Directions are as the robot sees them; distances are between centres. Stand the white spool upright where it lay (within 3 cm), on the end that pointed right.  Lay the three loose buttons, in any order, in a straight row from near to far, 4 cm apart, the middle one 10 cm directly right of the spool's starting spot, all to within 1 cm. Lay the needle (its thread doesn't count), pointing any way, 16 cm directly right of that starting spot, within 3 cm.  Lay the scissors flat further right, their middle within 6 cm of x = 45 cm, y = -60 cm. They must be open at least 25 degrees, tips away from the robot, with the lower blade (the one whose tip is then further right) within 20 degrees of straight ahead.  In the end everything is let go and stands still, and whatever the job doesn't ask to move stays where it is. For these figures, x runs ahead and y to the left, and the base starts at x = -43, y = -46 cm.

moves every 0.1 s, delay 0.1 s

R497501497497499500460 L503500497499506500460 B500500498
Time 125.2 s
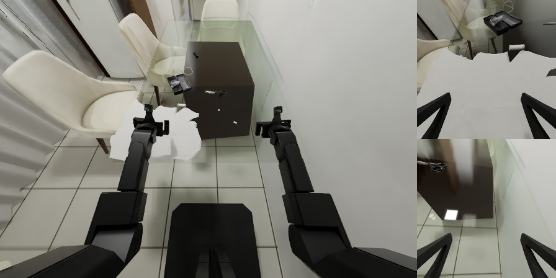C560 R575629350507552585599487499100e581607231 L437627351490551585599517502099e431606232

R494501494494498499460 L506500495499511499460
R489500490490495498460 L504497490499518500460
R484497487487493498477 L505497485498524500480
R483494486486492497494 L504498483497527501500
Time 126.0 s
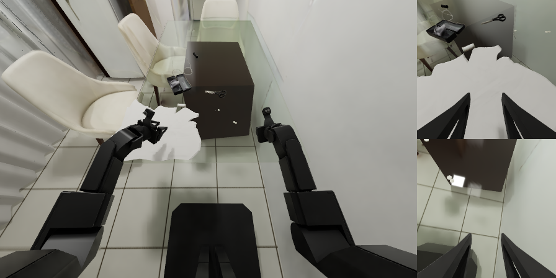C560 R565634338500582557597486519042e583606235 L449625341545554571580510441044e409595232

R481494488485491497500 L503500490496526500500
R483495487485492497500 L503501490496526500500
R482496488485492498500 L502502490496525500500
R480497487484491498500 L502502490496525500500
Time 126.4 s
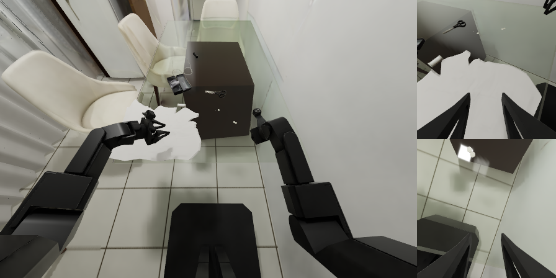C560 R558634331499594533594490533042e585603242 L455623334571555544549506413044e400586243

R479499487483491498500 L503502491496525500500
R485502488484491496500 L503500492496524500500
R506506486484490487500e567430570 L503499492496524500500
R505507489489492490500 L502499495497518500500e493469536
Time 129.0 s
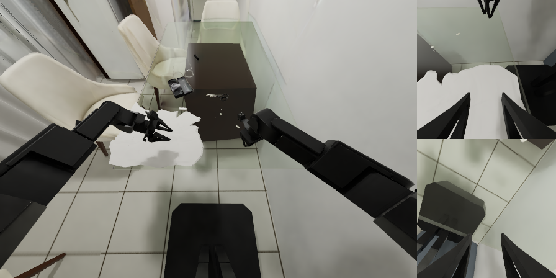C560 R546633322500600500587500549042e605578270 L458622327584554496495500400044e394568269

B520509500
B520509500
B520509500
B519509500
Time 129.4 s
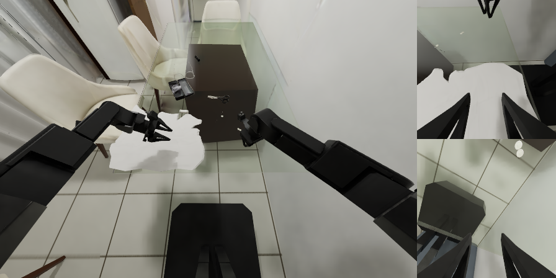C559 R548635322500600500587500549042e607581270 L460624326584554497496500400044e396570267

B519509500
B519509500
B519509500
B519509500
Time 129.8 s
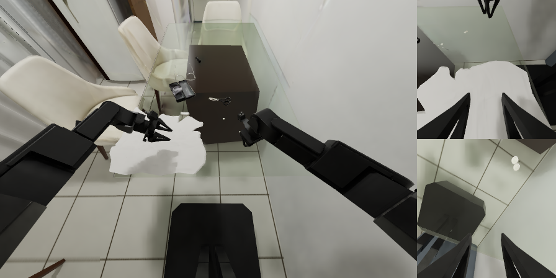C559 R545635323500600500587500549042e603580271 L457623328584554496496500400044e393570269

B519509500
B519509500
B519509500
B519509500
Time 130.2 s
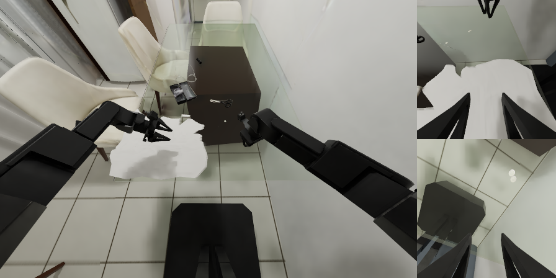C559 R544637322500600500587500549042e603583270 L456626327584554496495500400044e392572268

B519509500
B519509500
B519509500
B519509500
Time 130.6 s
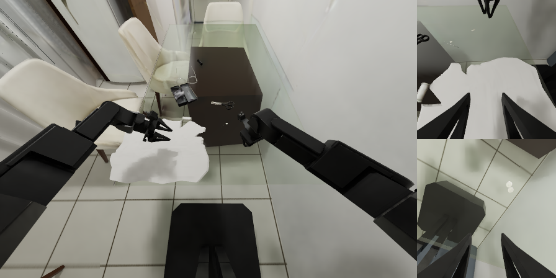C561 R544637326500600500587500550042e603583274 L456626330584554497497500400044e393572270

B520509500
B520508500
B520509500
B519509500
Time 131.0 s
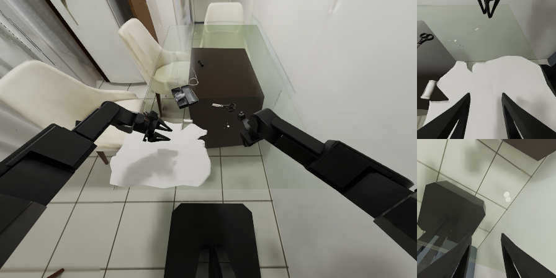C559 R540633324500600500588500548042e599579271 L452622329584554496495500400044e388568271

B519509500
B519509500
B519509500
B519509500
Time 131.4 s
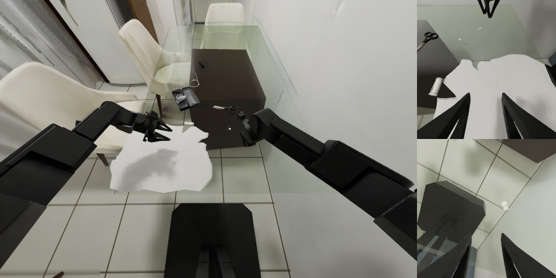C561 R545637318500600500587500549042e604582266 L457625323584554496495500400044e393572265

B519509500
B519509500
B519509500
B519509500
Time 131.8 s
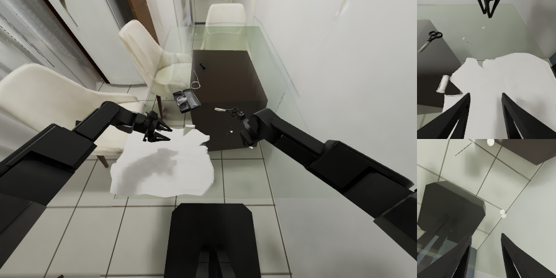C560 R548637320500600500587500550042e607583268 L460626324584554497497500400044e397572264

B519509500
B519509500
B520509500
B520509500
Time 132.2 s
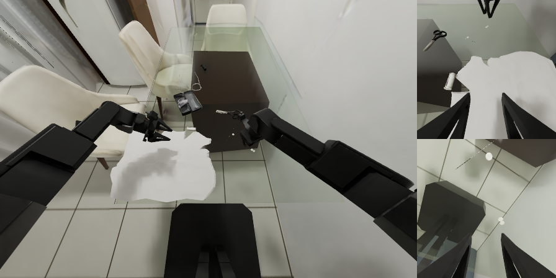C560 R546636321500600500587500549042e604582269 L458625326584554496496500400044e394571267

B520509500
B519509500
B519509500
B519509500
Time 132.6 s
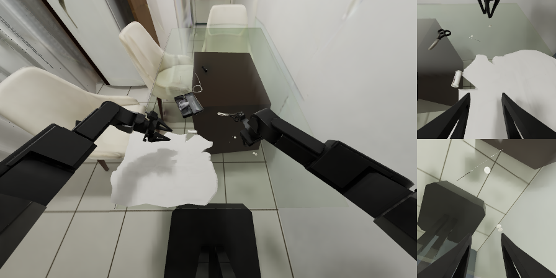C560 R547635323500600500588500548042e605580270 L459623328584554496495500400044e395570270

B519509500
B519509500
B519509500
B519509500
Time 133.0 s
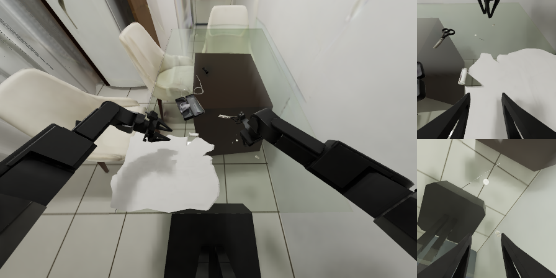C560 R545634323500600500587500550042e604580271 L457623327584554497497500400044e394569267

B519509500
B519509500
B519509500
B519509500
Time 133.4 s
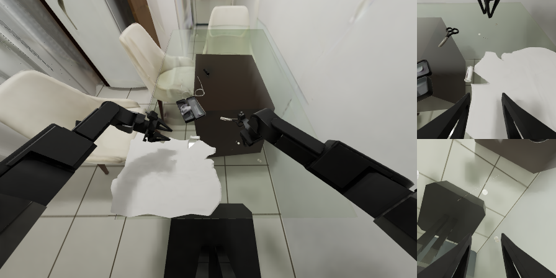C559 R546632324500600500586500550042e605578272 L458621327584554497497500400044e395567268

B519509500
B520509500
B520509500
B520509500
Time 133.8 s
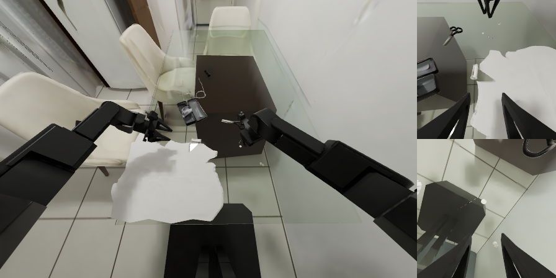C560 R546636318500600500587500549042e605582266 L458625322584554496496500400044e394571263

B519509500
B519509500
B519509500
B514507500
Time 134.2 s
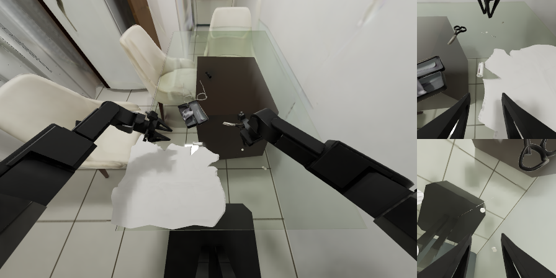C560 R546636322500600500587500549042e604582270 L458625327584554496496500400044e394571268

B510505500
B506503500
hold
hold
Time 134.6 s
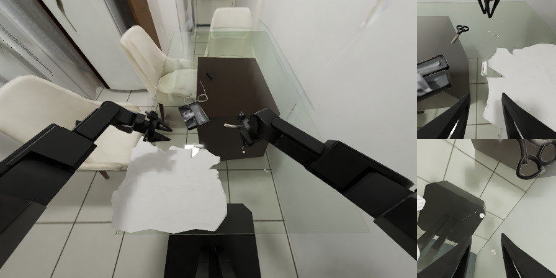C559 R549631324500600500587500549042e607577271 L461620328584554496496500400044e397566270

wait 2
R499500499500494500500
R498500499500488500500
R501500498500481499500e511478515
R503501498499476499500e514471520
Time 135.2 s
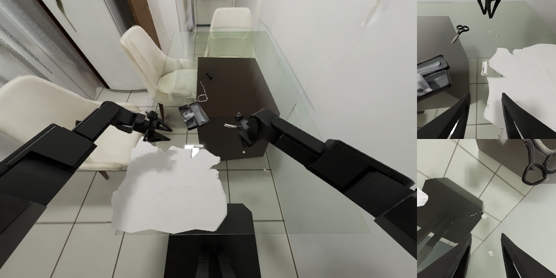C559 R547631323498600500580501560042e608575272 L461620328584554496496500400044e397566270

R508502499500474497500
R504505498500476498500
R502514494499487498500
R503519496e499492509
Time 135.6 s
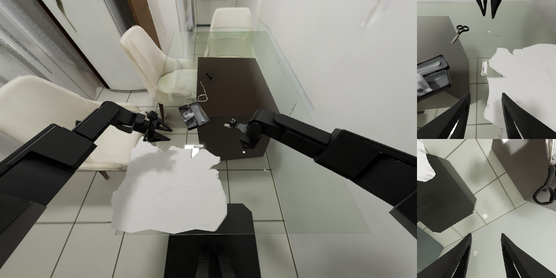C559 R547632322499600501555500584042e611567278 L461620328584554496496500400044e397566270

R503514497e499493507
R505505497
R504500501
R504499502
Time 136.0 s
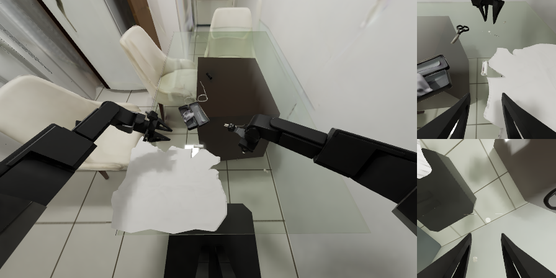C559 R546637321500600500553500585042e610566280 L461620328584554496496500400044e397566270

R504499502
R503499501
hold
hold
hold
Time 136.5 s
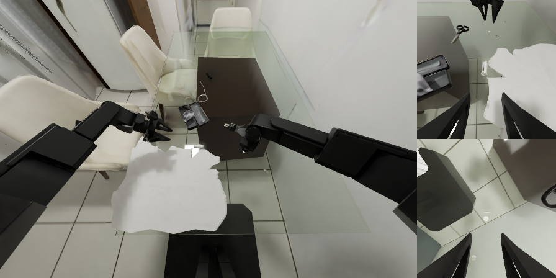C559 R547636321501600500554500584042e611565280 L461620328584554496496500400044e397566270

R499507498
R499513497
R499518496499501501500
R498520495
R497521491e494502504
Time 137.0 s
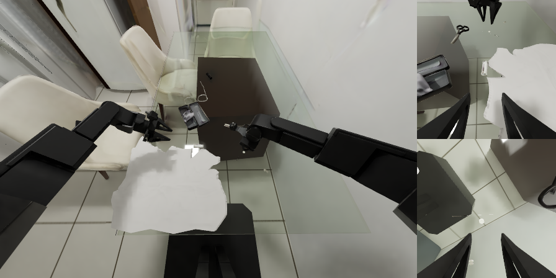C559 R549639323499600502556499583042e611566280 L461620328584554496496500400044e397566270

R494520491e492502505
R494515493499497499500
R493508501
R493507500
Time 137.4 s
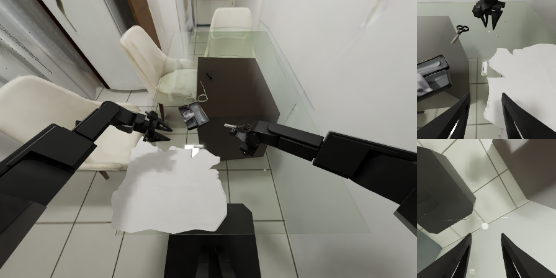C559 R549645320500600500556500583042e610566280 L461620328584554496496500400044e397566270

R493508498
R493510497
R493511496
R492510496
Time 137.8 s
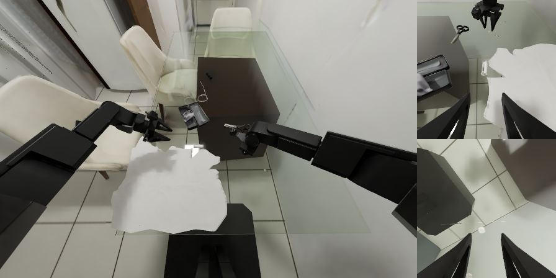C559 R550647322500600501556499583042e609567280 L461620328584554496496500400044e397566270

R493509496
R493507495e494501504
R493506495e495500504
R493505493
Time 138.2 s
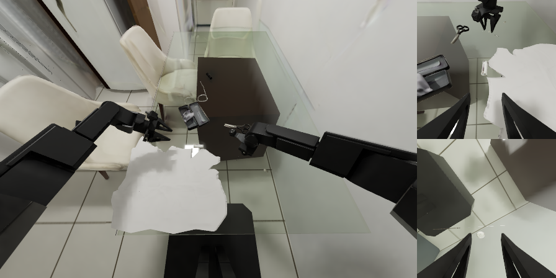C559 R549649322500600501555499583042e608567281 L461620328584554496496500400044e397566270

R494505494
R494505494
R494505494
R494503496
R494503496
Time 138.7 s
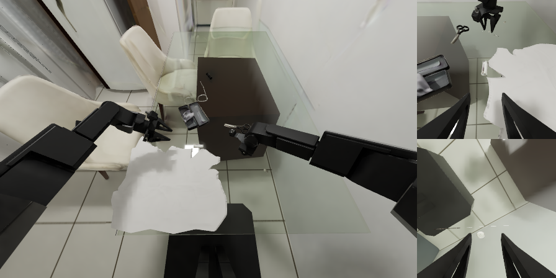C559 R549649322501600501555498584042e608566282 L461620328584554496496500400044e397566270

R494503496
R494503496
R494503496
R494503496
R494503496
R494504496
R494503496
R494503496
R494504496
R494505496
R494504496499499501480
R494503496499499501480
R496503498500500500479
R498501495499500500492
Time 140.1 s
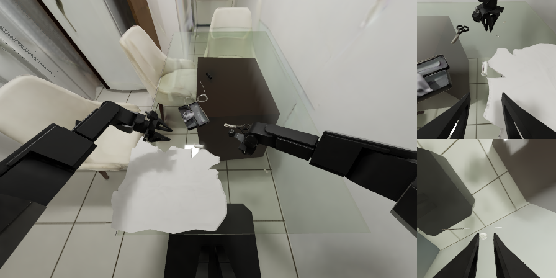C559 R548649321500600501555500584019e608566282 L461620328584554496496500400044e397566270

R497500496499499500491
R497499498
R497491498
R497483498
